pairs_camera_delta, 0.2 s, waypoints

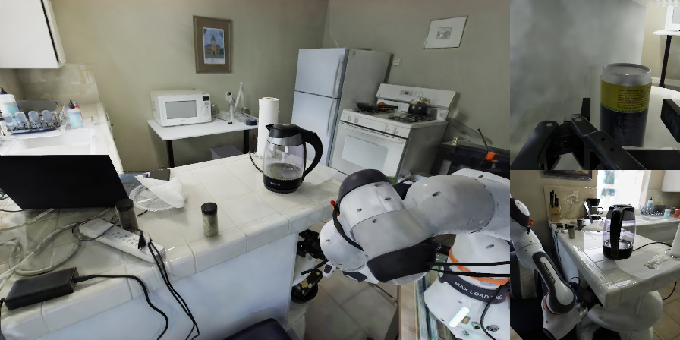R 143 268 1014, -82 -26 50, 56 -32 76, 70. Camera 1044, 3 -91 -42

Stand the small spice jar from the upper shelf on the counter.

position x=-38 y=+2 z=+39 rotation rx=+0.3 ry=+1.7 rz=+0.6 grip=+1
